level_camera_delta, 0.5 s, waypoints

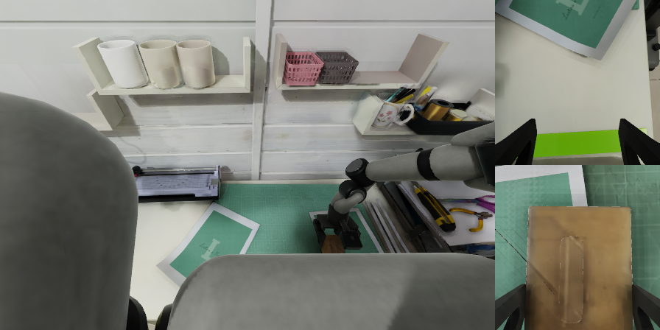R 274 606 239, 0 89 -46, -100 2 4, 73. L -370 387 234, 54 84 -2, -2 -1 -100, 60. Base. Camera 656, 0 71 70, 100 0 0

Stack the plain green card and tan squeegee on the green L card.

R448495511511570496459 L500501500501500500501 B500500500
